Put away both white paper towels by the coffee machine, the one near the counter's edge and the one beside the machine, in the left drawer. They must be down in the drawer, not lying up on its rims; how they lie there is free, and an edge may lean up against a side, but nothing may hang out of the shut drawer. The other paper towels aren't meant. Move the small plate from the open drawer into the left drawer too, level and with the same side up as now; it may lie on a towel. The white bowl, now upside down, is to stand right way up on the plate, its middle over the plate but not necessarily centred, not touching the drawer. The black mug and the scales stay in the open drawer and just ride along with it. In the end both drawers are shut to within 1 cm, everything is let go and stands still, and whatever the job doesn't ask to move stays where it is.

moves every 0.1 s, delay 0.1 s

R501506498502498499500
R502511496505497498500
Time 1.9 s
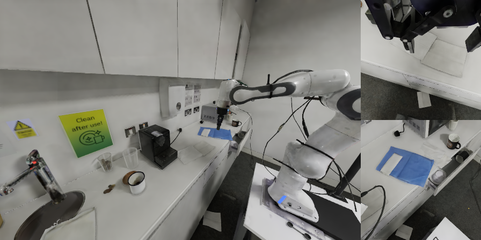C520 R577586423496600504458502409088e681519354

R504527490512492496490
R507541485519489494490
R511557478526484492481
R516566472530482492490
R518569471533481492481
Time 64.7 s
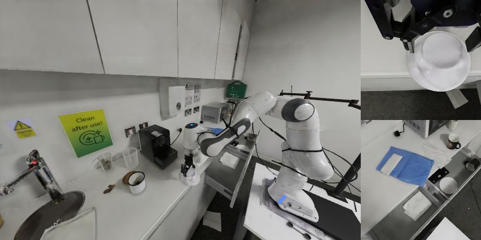C520 R520644374500600500432500426088e630532370

R502500500
R502499500
R502498500
R502499500
R502499500
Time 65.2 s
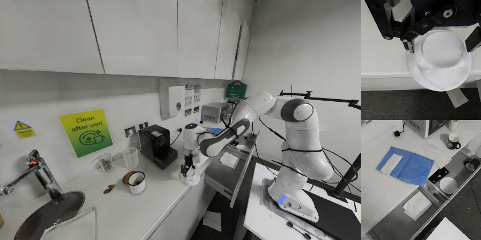C520 R520645374500600500432500427088e630532370

R502499500
R502499500
R502499500
R501499500
R501498500
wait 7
R501496499
R501491499
R503479501
R504468502
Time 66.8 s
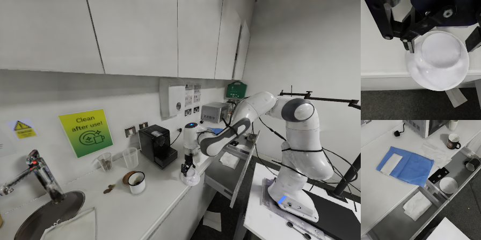C520 R521643374500600500432501427088e631531370

R522464517
R540465530
R561473546
R577480555
R583489556
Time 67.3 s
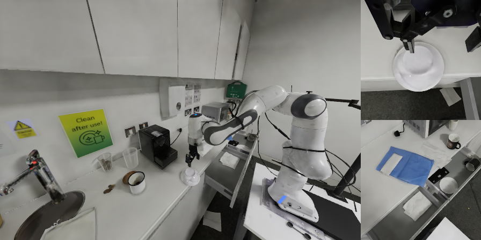C520 R530631384501600500431501428088e641526368

R583494554498498502500
R579499550498498503494
R575503549498498504494
R573506550498498505491
R572508551498498505500
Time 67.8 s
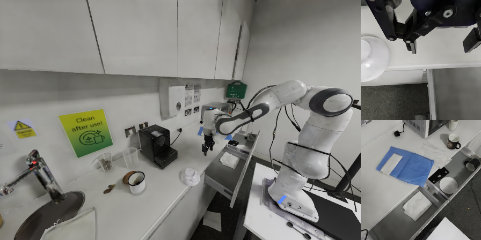C520 R557629403503600498431501428081e659520364

R572509552498498506493
R571509553499498506500
R570508553499497506494
R569508553499497506500
R568507554499497506493
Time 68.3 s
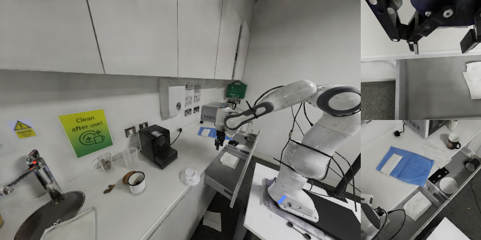C520 R589633426502600493430497428073e672518361

R568508556500498505500
R568508557501498504493
R569509559501497504500
R569509560501497503493
R570510562501497503500
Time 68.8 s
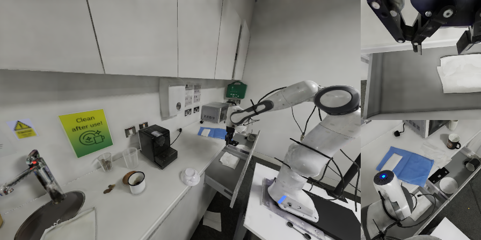C520 R617635445498599489430491429063e677518363

R569511564501497502494
R569512568501497501500
R569512570501497500494
R570513571501497499500
R570513571500497499493
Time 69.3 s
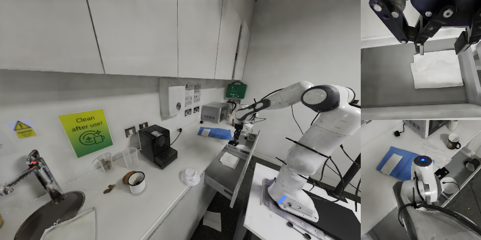C520 R645638465494599488431487429055e677519370

R570513571499497500500
R571513571498498500493
R572514571498498499500
R571517571498497499493
R568521570498497498500
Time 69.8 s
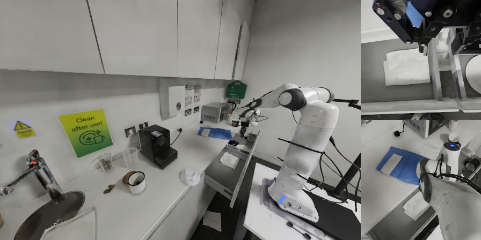C520 R672641486492599486430485430046e671523387

R565529568497497498494
R562535566497497498500
R559546565497496499500
R557555565498496499500
R551566563498496499500
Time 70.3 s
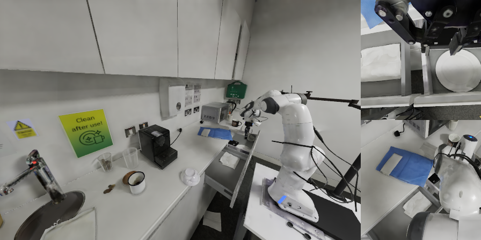C520 R695650505491598483430482431040e668536411

R547575561498496499500
R543580558498496500500
R541583557498496500500
R532576548498496500500
R524568540499496500500
